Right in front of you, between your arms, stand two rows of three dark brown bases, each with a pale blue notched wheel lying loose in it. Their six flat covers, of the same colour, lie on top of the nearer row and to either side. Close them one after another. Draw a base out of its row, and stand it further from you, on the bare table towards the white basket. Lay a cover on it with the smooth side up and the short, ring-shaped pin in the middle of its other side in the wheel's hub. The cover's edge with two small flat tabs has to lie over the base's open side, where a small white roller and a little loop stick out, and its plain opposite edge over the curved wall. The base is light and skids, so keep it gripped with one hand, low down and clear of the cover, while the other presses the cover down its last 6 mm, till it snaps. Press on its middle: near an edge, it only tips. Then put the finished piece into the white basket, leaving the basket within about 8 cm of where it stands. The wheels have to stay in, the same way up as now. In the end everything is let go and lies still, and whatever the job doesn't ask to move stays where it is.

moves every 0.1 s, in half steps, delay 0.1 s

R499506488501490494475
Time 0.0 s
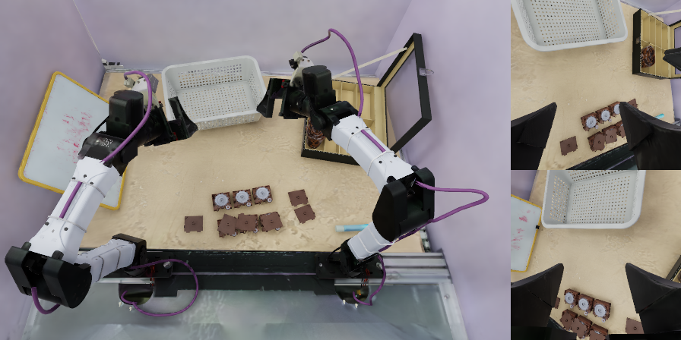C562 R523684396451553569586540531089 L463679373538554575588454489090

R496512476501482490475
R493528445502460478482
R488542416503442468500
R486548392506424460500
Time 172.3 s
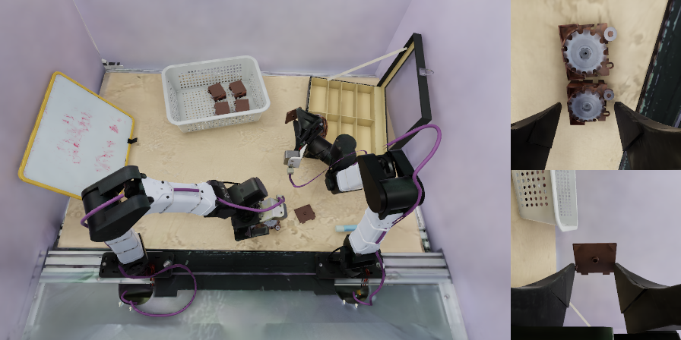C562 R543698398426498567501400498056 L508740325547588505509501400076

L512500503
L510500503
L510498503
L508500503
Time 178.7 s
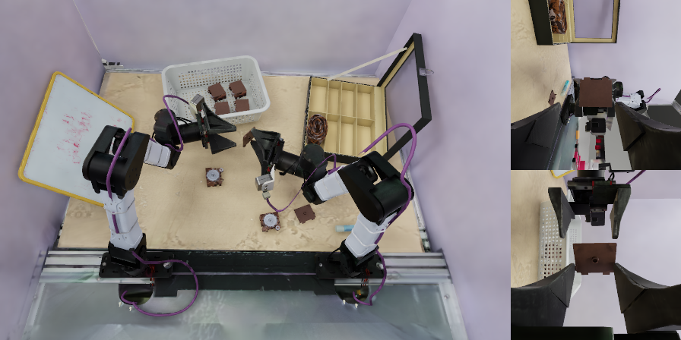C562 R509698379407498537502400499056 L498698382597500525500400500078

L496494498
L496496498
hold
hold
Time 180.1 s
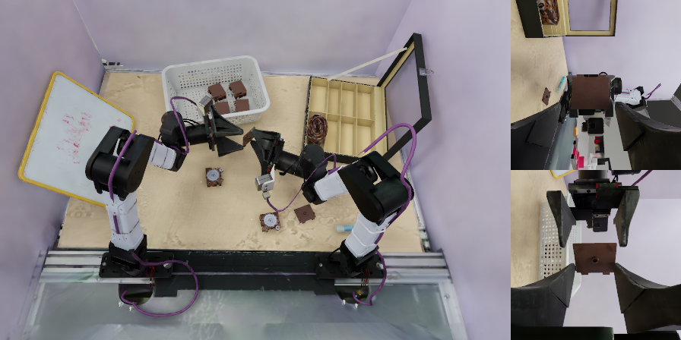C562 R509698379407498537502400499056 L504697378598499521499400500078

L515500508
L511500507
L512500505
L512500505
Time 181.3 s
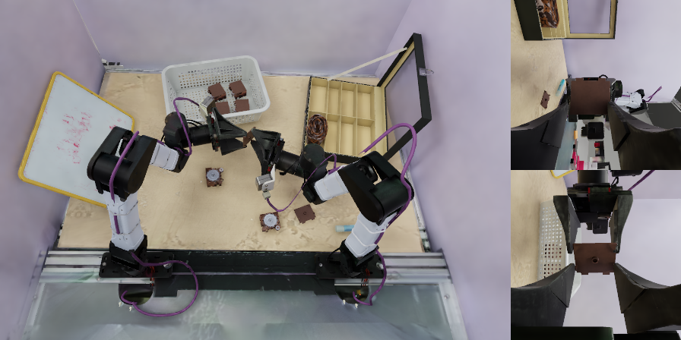C562 R509698379407498537502400499066 L506697378597499524499400500056

hold
R506500497 L494506503
R513500493 L489506507
R519506488490498501500 L475510512505502507490
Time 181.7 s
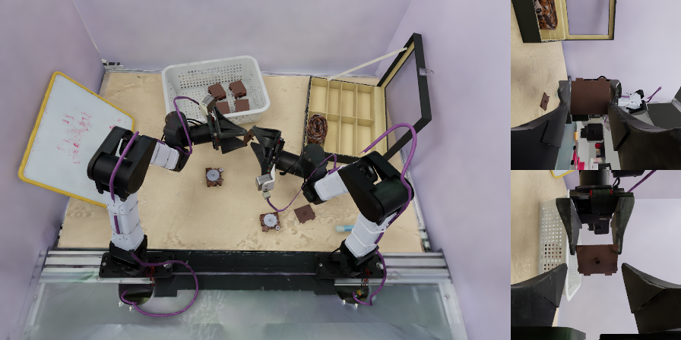C562 R509698379407498537502400499078 L506696379597498524499400499056

R522512482480496500500 L463514510513502511490
R514526475460492500509 L443522505528504523490
R503534470441488502509 L428524499543504534490
R483552468421484502507 L422522480560508544490
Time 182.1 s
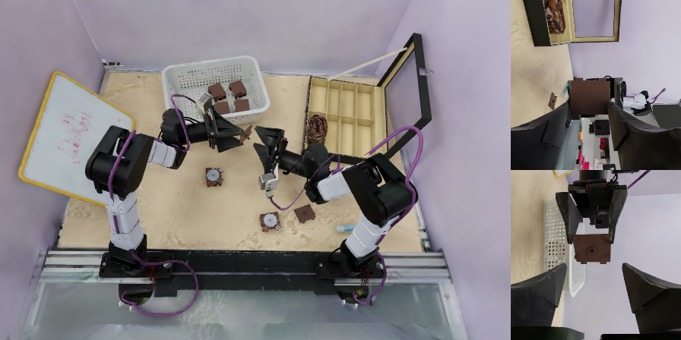C562 R512699379407501537503400509086 L501700382597505526507400493056

R471566469405482501500 L421522464573512553490
R460570472396482500500 L420536452577516558490
R455568470391480502500 L419552446576518562490
R452574461389478501500 L415562446574522561490
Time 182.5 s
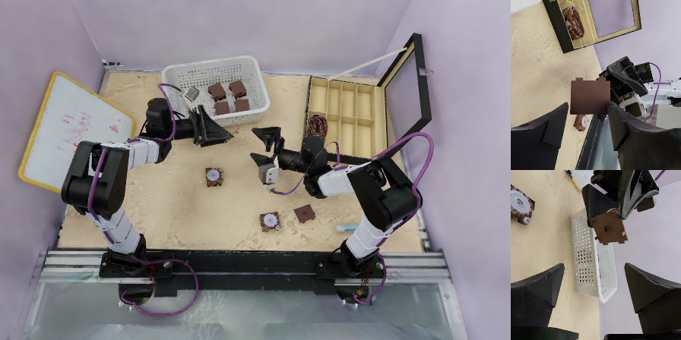C562 R509705378405511530503409541087 L492699379595516528527412462056

R450584455385476501500 L415566446572526561490
R452590451384476499500 L413566445571534557490
R453582449384476499500 L411562445571542555490
R455570449390476499500 L411554447569552551490
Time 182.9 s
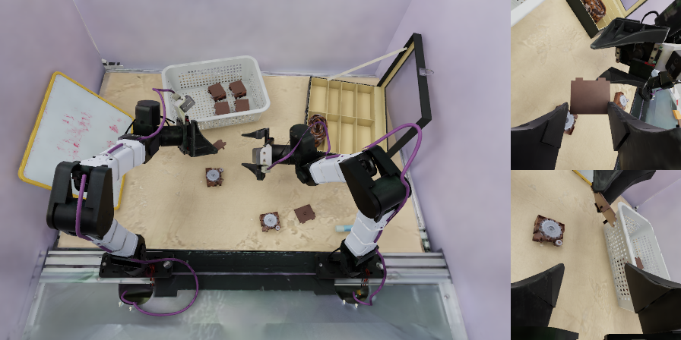C562 R501716377403520514500443582087 L479708373590535527543445428056

R455564447393478502500 L413546445572558549490
R459566446405480501500 L421544444566560545490
R463568448420480500500 L425546441562560542490
R468560455442484500500 L439546446551552533490
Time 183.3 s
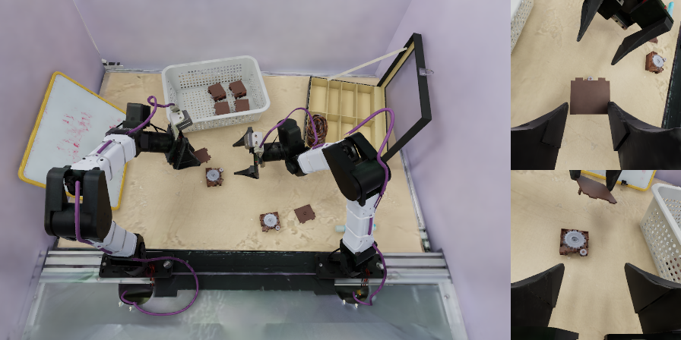C562 R495727374402522498495484599087 L467715369585549519531481407056

R473550463464486503500 L452540455540544526490
R479530470481490506500 L469532465527530515490
R482514476491490507500 L481530470515520508490
R486500483497492506500 L489522473504512500490
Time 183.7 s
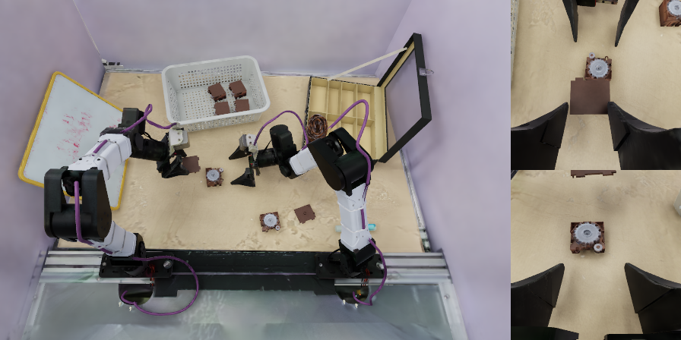C562 R492736371403522493493499600087 L461719367581556515516503401056

R488492483499492506500 L493518471498506498490
R490490483500492504500 L495512473494504495490
R492492483498492504500 L497512474492502495490
R492494483498492504500 L497512472490500495490
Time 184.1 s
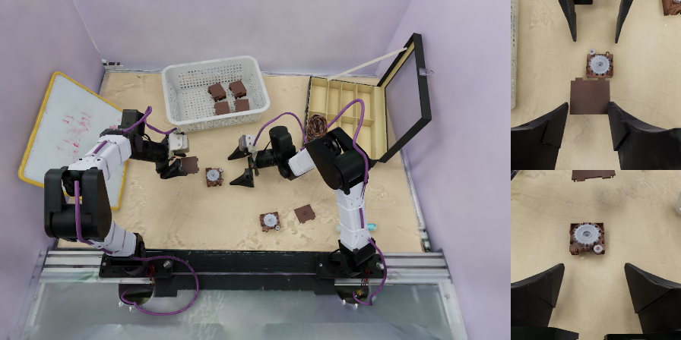C562 R492736371402521493493498600087 L461720367581557515513507401056

R492494483498492504500 L499512472490500495490
R493496485498492502500 L498508476490500495490
R495498487498494502500 L502500482494502495490
R499500494 L505494490
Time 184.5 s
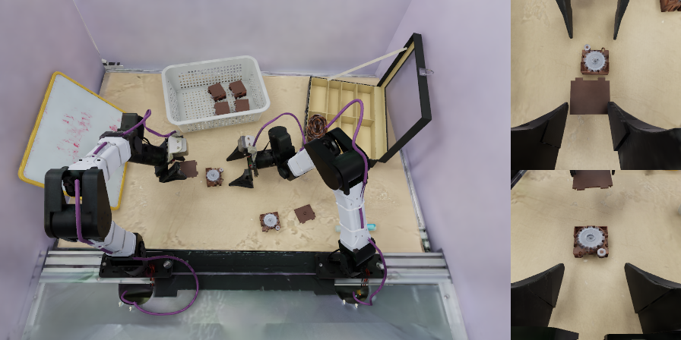C562 R491735370402519490490498599087 L459722364581558513514503401056

L507494495
L506492497
L506494499
L504496500
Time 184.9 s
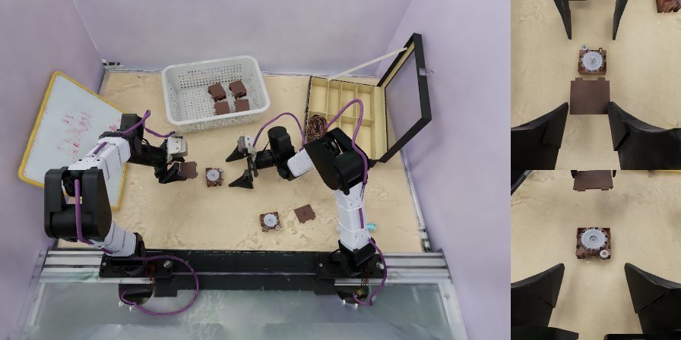C562 R491735369402519489489499599087 L460722364582556512513502401056

L502498500
hold
hold
hold
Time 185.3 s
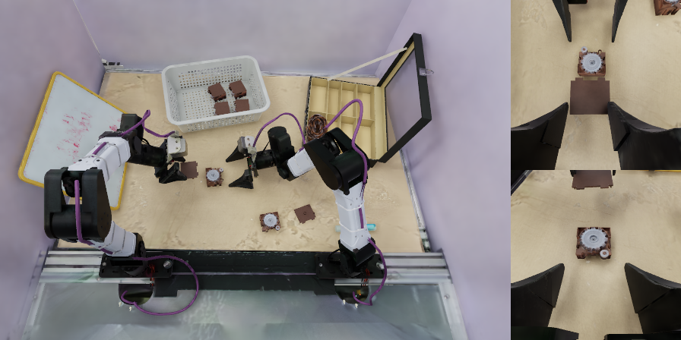C562 R491735369402519489489499599087 L460722363582556512513502401056

R498504500 L510500503
R496504500 L522500506504500498490
R488510497 L545502510508500499490
R482512496500502500500 L567502516510500497490
R476514496 L584504526512500497490
R474512498502506500500 L585504536514496499490
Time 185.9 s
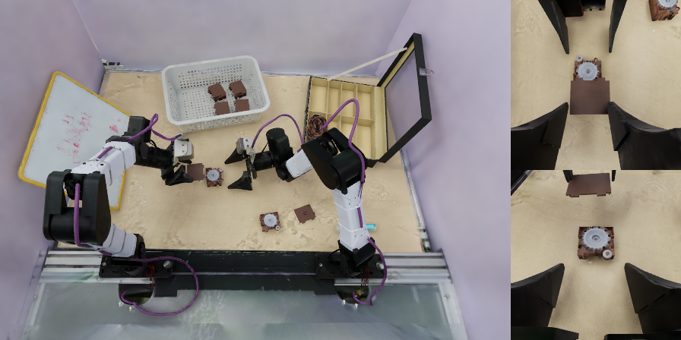C562 R489737368403519488488501599087 L467722362584554510510504401056

R473508505504508500500 L566514541512492501490
R473502509506508501500 L548522539508490505490
R479500512506508501500 L523532534501488506490
R483498514504508500500 L507538527495488510490
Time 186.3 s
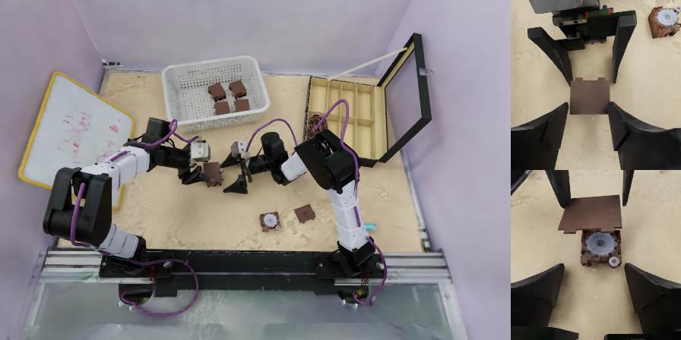C562 R485739366403519487487501599087 L478724364585551510508507401056

R491500513504508500500 L500536520495490510490
R495500514504506500500 L498530518495492510490
R497500512504506500500 L498522516497492508490
R497498510504506500500 L498518516499494508490
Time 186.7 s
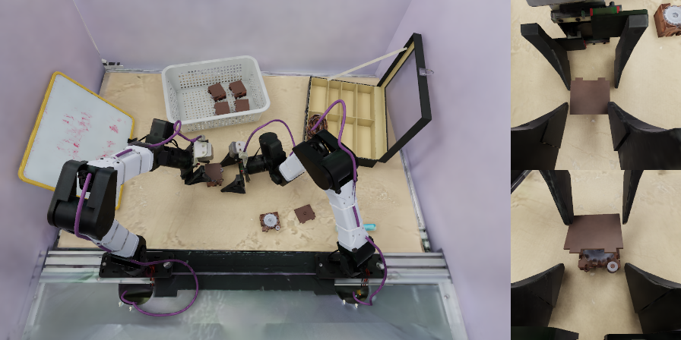C562 R484739366403519488488501599087 L478727364584553510509504400056

R499498510504506500500 L500512516501494506490
R499498510504506498500 L500512516501494506490
R499500508 L500512516501494506490
R499500506 L498512516501494506490
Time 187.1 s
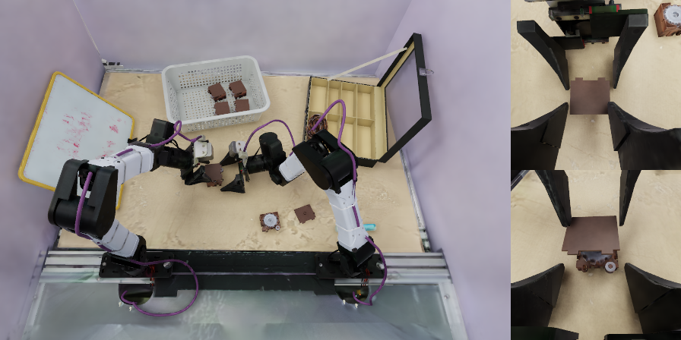C562 R484739367402519489489500599087 L478727365584553510509504401056

L499512514501494506490
L499506512502496504490
L501500508
L502498504
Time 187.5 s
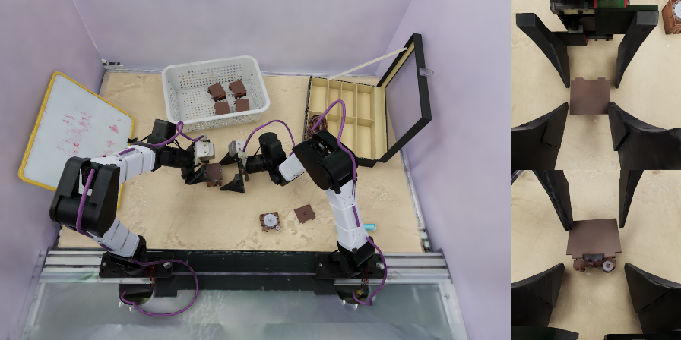C562 R484739368402520491491500600087 L478729366583555512512504401056

L502496502
L500496502
hold
hold
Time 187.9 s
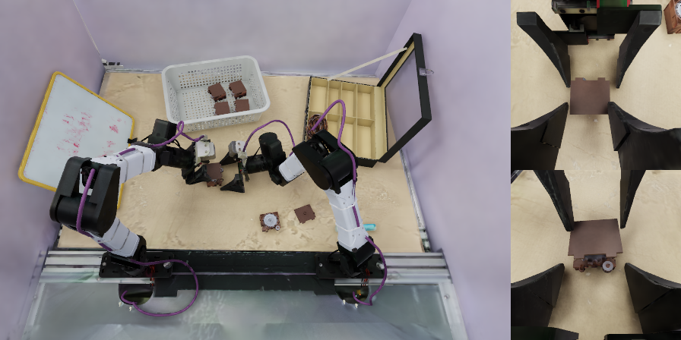C562 R484739368402520491491500600087 L478729366582556512512504401056

R500496498
R500496498
R500494500
R500494500
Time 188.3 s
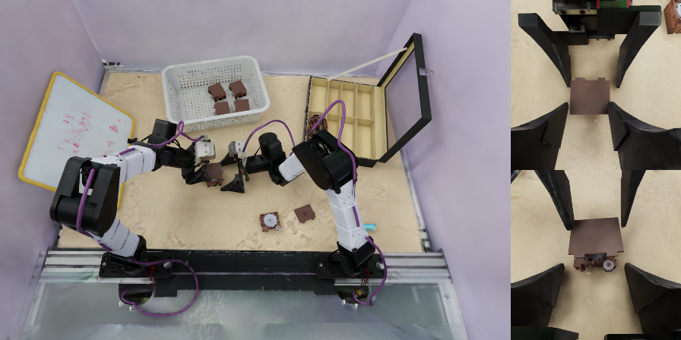C562 R484740368402520491491500600087 L478729366582555513512505401056

R500494500
R498494500
R498494500
R498494500
R500496500
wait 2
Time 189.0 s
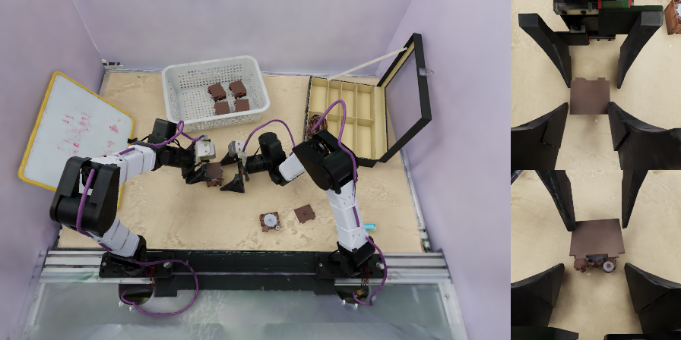C562 R484739368402520491491500600087 L478729366582556512512504401056

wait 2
L502504498498500500490
L502510498
L500518496494500501490
L499526494492500503490
L499530494490500503490
L499528494490500503490
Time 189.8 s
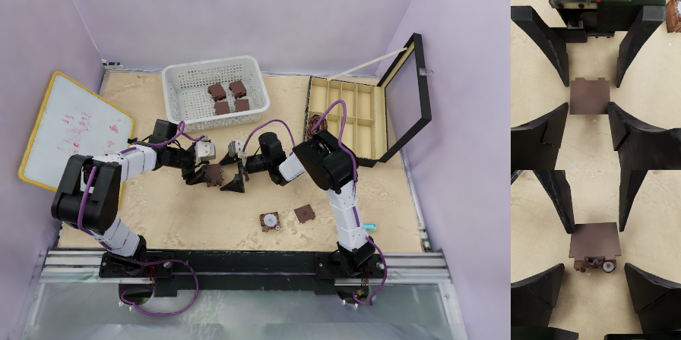C562 R484739368402520491491500600087 L478731366582557511512501401056

L498524496492500501490
L498520496494500501490
L498514496
L500512496
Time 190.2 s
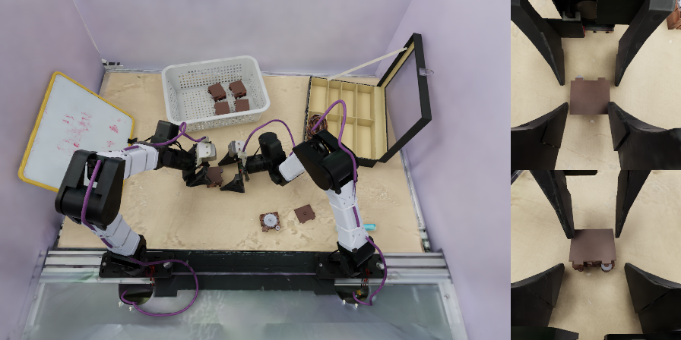C562 R484739368402520491491500600087 L478733365581557509512499401056

L498512496
L498514496
L498504498500500500523
L500494500502500500523
R500500500500500502460 L504486502506500499522
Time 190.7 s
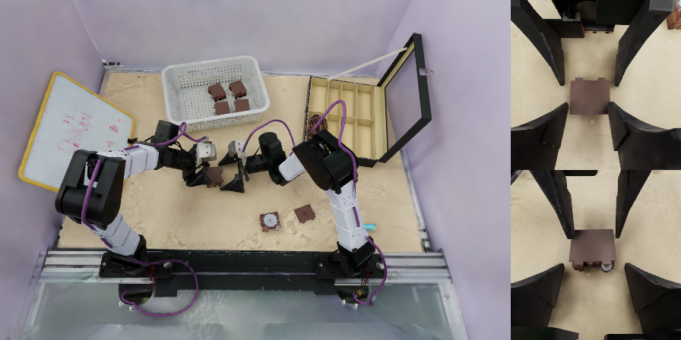C562 R484739368402520491491500600087 L478733365582557509512499401076

R500500500500500502460 L508478505510500497500
R500500500500500502460 L513460511517498496500
R500502498498500500460 L521446514523498492500
R500502498498500500460 L521446514523498492500
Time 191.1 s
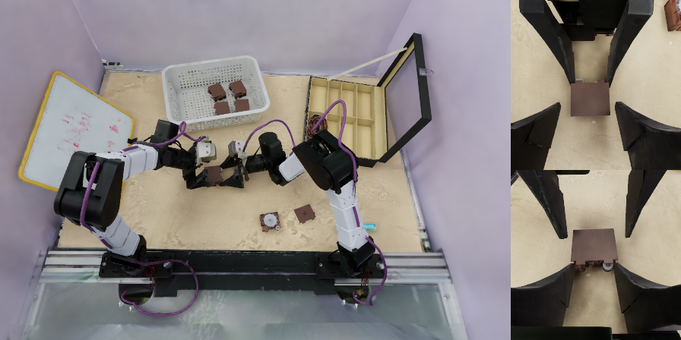C562 R484739368402519491490499600056 L479730366583555511511504401078

R500502498498500500460 L517456514519496494500
L507478507508496497500
L504492502
L502496500502496500460
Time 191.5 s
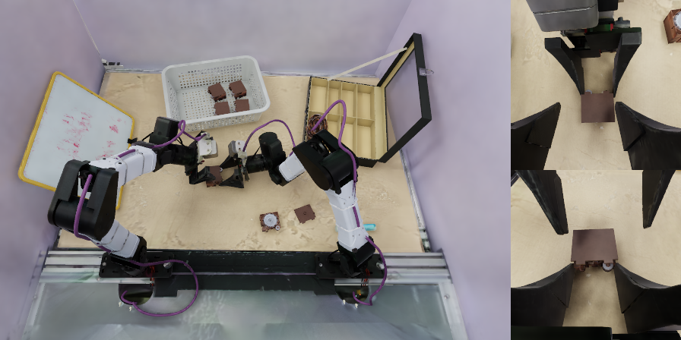C562 R484738368402519491491499600056 L481724368584552515510511401078

L500496500502496500460
L500512498496496502460
L498528496492496503460
L497546492485496505464
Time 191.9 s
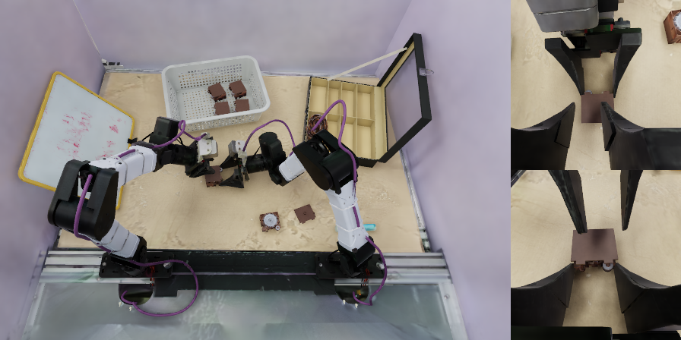C562 R484738368402519491491499600056 L481724368584552515511511401027

L495564487479496508482
L494566483477496508500
L494560481479496508500
L480556474481492514500
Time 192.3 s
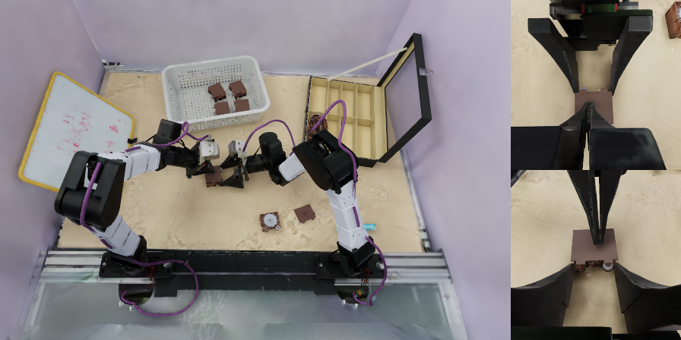C562 R484739367402519491491500600056 L481731367583554510511502401000

L466562461478490524500
L445586440468486535500
L429610421457484546500
L413626399448482555500
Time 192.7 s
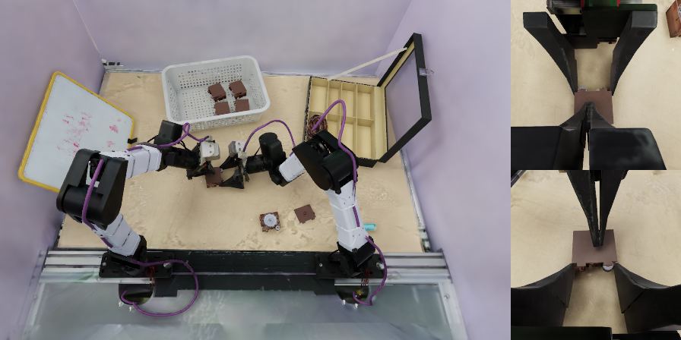C562 R484739367402519491491500600056 L481733367582556511512502401000

L399642378438482564500
L380658352428480575500
L360672328417480586500
L356668325417480588500
L351670319415480590500
L356666325419480587500
L363662334422480583500
L390638365435482568500
L415616397449484553500
L437588426462488539500
L460558454473490526500
L480528476487494513500
L498500496498498500500
L498502496
L497504494
L497506494
L497506494
L497506494
L497506492
L495506493
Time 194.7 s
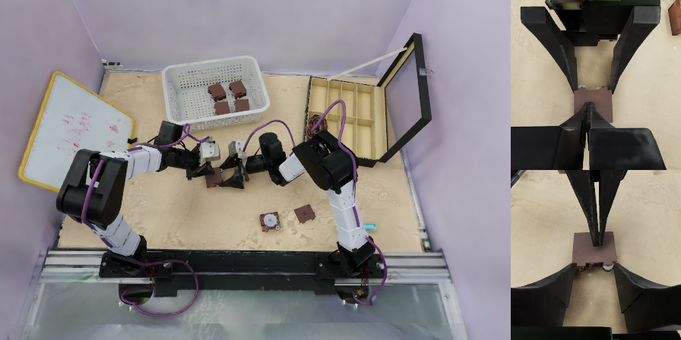C562 R484739367402519491490500600056 L481733367582556511512502401000

L495506493
L497506494
L497506494
L497506494
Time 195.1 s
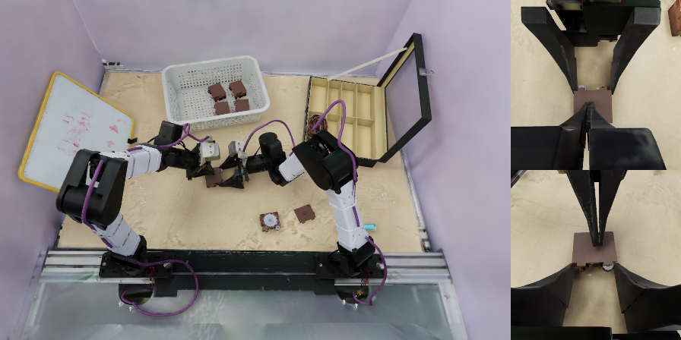C562 R484739367402519490490500600056 L481733367582556511513501401000

L497506494
L496506496
L496506496
L498506498
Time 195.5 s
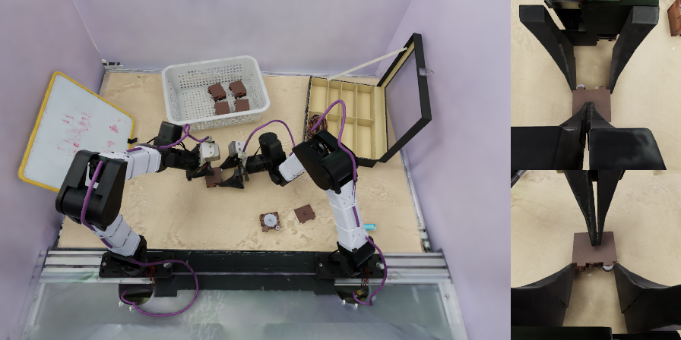C562 R484739367402519490490500600056 L481733366582556511513501401000

L498504498
L498504498
L498504498
L498504498
L498504498
L498504498
L498504498
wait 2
L501486506506502499540
L505470511511502495540
L507472511511502495540
L509472509509504493540
L511474511511504493537
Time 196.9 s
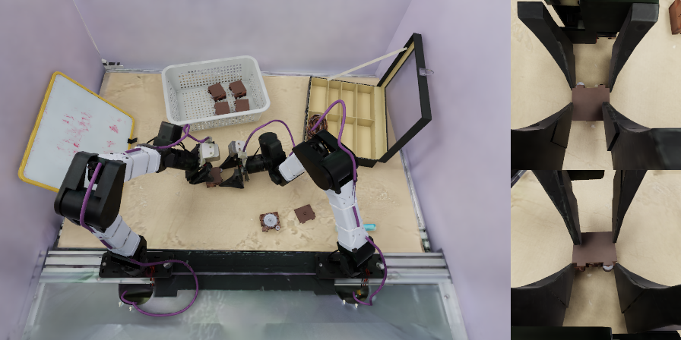C562 R484739367402519490490500600056 L480733366581558512514501401048

L511474511511504491524
L511472513511504491500
L511470515511504491500
L511486513505504492500
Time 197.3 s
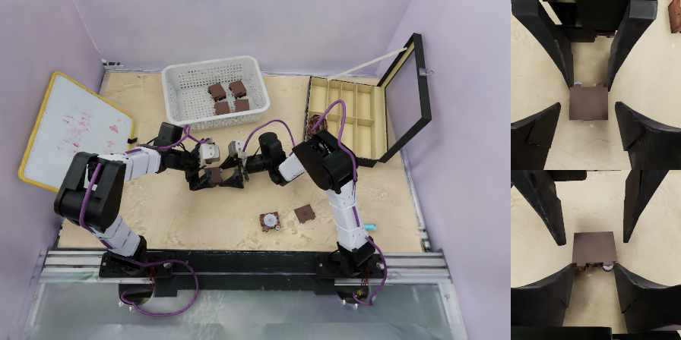C562 R484739368402519490490500600056 L480733365581558512514501401078

L509504507499504494500
L508524503492504497500
L506540499486504499500
L504544496484502498500
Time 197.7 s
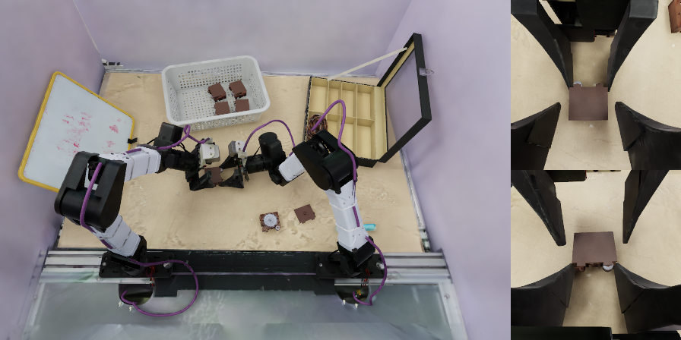C562 R484739368402519491490500600056 L480736365580559510514498401078

L504540496486502499500
L506526501492502497500
L506518501492502495500
L506514501494502497500
